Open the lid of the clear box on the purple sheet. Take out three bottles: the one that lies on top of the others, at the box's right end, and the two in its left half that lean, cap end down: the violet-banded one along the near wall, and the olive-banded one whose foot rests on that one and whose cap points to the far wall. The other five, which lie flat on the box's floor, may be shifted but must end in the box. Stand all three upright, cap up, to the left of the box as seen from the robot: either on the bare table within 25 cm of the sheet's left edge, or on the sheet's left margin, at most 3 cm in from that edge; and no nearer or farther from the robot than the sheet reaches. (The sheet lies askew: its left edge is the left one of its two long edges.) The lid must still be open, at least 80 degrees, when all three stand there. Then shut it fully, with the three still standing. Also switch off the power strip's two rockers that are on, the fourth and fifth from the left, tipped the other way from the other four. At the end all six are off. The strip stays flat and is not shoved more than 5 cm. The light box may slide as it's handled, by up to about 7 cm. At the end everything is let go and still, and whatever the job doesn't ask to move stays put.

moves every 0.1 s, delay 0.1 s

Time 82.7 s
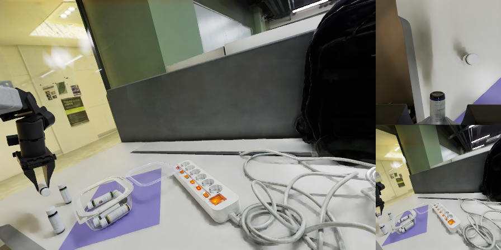C513 R376554370468594508560514579020

R460491512510493494490
R464497513510494494490
R466502514509494494490
R476502512508496495490
R488512507505498495490
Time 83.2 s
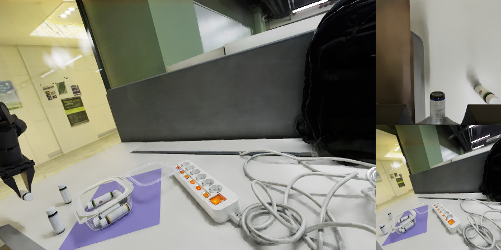C513 R359558373472595511550505586020

R497519505503499496490
R502526502501500496490
R506534497499500495490
R505534496499500496490
R504528497499500496490
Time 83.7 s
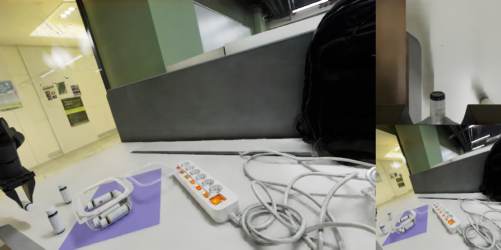C513 R358569374474596513550502587020

R503516498500500497490
R501512500
R501510501
R501509500
R501509499
